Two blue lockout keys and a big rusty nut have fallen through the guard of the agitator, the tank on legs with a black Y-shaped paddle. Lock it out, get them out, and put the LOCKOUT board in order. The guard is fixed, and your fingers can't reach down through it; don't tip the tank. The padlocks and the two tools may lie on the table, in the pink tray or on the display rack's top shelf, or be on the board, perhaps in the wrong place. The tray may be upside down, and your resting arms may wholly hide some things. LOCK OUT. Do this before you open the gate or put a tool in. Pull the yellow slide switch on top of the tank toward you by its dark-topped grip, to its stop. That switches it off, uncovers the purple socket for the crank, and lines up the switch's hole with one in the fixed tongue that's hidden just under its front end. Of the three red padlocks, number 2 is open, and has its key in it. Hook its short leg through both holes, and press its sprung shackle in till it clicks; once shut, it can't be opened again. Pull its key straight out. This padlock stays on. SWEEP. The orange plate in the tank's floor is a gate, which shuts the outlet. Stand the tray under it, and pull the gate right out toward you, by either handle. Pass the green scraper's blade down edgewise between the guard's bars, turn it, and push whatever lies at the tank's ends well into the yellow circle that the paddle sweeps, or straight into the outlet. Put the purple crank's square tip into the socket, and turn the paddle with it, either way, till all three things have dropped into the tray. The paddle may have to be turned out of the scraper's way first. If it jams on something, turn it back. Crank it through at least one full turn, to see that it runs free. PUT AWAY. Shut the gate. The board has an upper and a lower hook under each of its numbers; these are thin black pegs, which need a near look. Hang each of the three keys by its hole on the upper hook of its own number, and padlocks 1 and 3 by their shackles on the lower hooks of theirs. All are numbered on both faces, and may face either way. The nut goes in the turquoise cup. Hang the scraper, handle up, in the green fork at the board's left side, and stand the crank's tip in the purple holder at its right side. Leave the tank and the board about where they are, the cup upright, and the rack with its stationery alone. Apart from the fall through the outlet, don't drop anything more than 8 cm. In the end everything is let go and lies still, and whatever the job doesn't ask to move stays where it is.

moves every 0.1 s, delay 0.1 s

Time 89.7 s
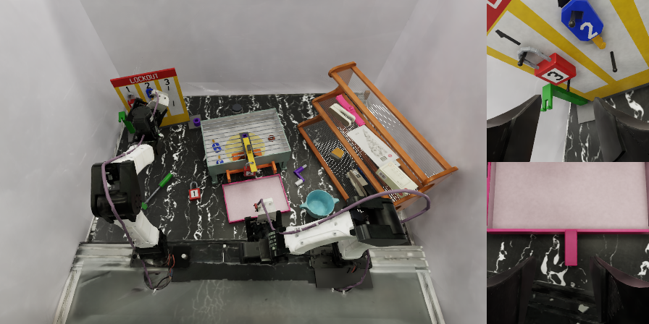C558 R508729327482557580597498524061 L394691423468513594579558519059

R509502500 L498508494511502479500
R510502500 L501508496511503479500
R509502500 L502510497510503480500
R508502501 L501513496508503481500
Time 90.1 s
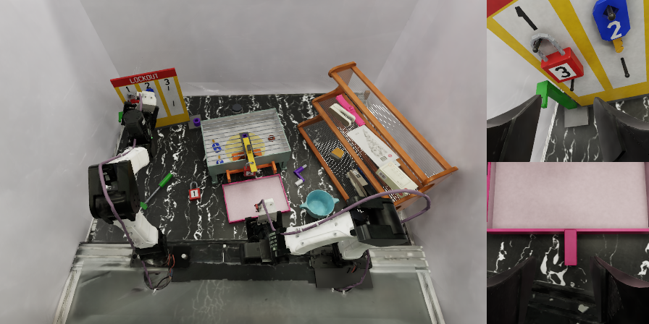C558 R509730327481556581597498524061 L392692423470508595588539525059

R505501501 L498516495508502479500
R503501501 L499518496508503476500
L502517496506503480500
L502516497507503478500
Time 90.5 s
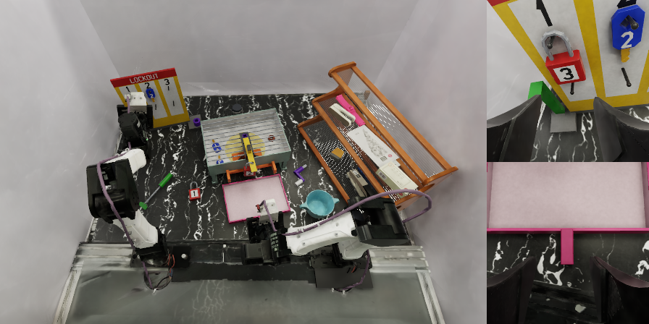C558 R509730327482556581597498523061 L389694423470505595594520529059

L504515497508503477500
L504515496506503481500
L504515495503503486500
L506513494501503492500
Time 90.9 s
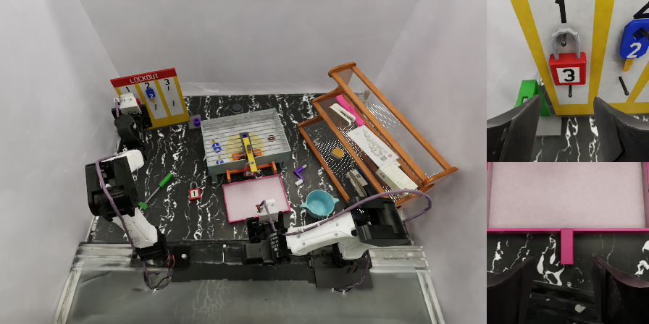C558 R509730327482556581597498523061 L389695424471503596596503529059

L507512494500503495500
L505513493499502497500
L505514493498502497500
L504513494498501498500
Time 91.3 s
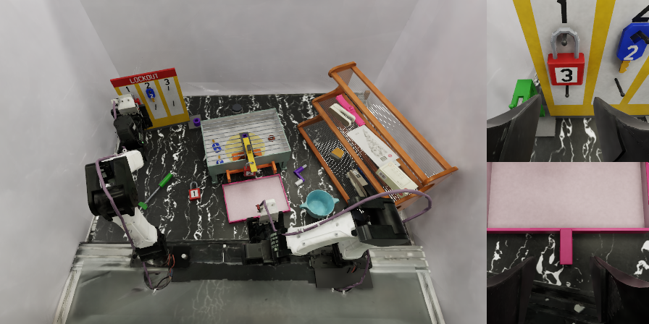C558 R510730327482556581597498523061 L390696424472503596596499528059

L502506497
hold
hold
hold
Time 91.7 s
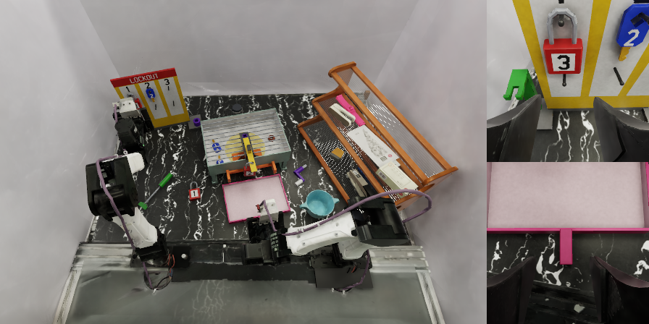C558 R510730327482556581597498523061 L391698423473504596596498527059

hold
hold
hold
R500509504500500500475 L496498509
R499515507500500500475 L493496516
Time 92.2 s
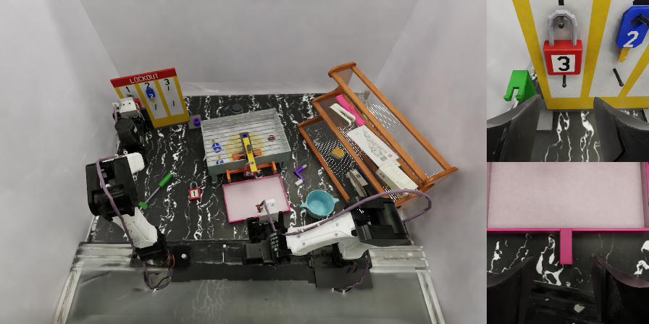C558 R510730327482556581597497523056 L391698423473504596596498527059

R499518508500499500481 L491494521
R495517507 L491492523
R492514504 L493493521
R491512501 L496497518
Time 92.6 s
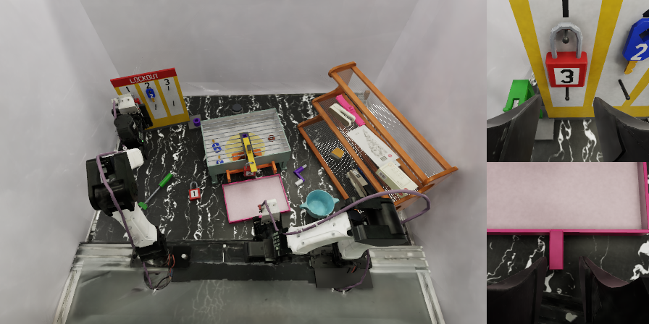C558 R512734329483556581597495524037 L388697428472502596596498528059

R492510500 L496500516
R494510500 L497500514
R495508501 L498499511
R496507501 L498498511
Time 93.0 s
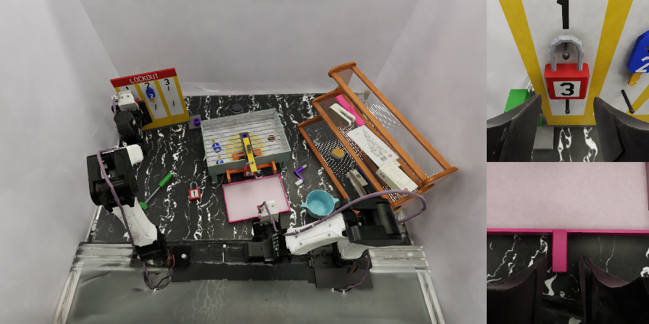C558 R511736329482555581597496524037 L387697432473503596596498528059

R496505501 L498498512
R496504500 L497498513
R496504500 L498499510
R497504500 L499499507
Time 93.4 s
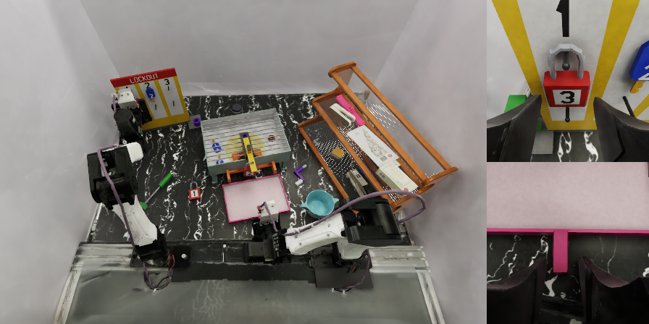C558 R511737329482555581597496524037 L387697434472503596596498528059

R497504500 L499499505
R497502500 L499498505
R498501499 L499498505
L499498504
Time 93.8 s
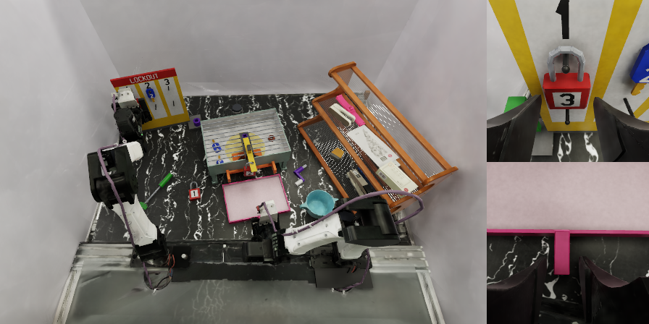C558 R510737329482555581597496524037 L387697434473503596596498527059

L500500503
L500502501
L500502500
hold
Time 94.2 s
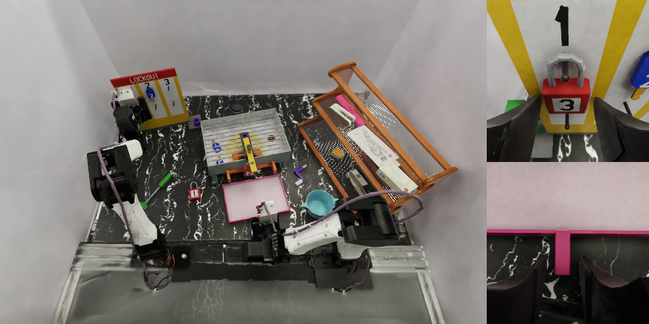C558 R510737329482555581597497524037 L386697435473504596596498527059

hold
hold
L500498500
L500498500
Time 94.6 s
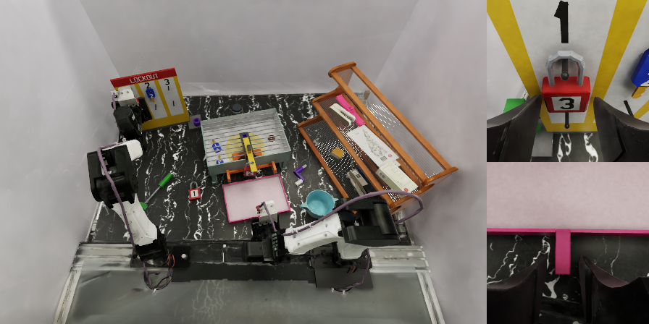C558 R510738329482556581597497524037 L387698435473505596596498527059

L500498500
L500498500
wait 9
R499500500500501501474 L500499500501501501460
R499500500500501501474 L500499500501501501460
R499500500500500501480 L500499500501501500460
R499500501500500501495 L499499500500500500460
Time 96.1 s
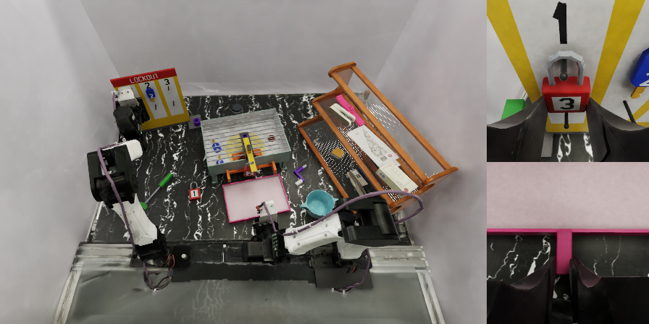C558 R510737329481556581597497524016 L387697435474504596596498527042

R499500501500500501495 L499499500500500500460
R500500500500500500495 L500499500500500500460
R500500500500500500505
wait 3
R493497507502499501500 L500493498
R487495515505497502500 L501486497
R483493522507497504500 L503484488
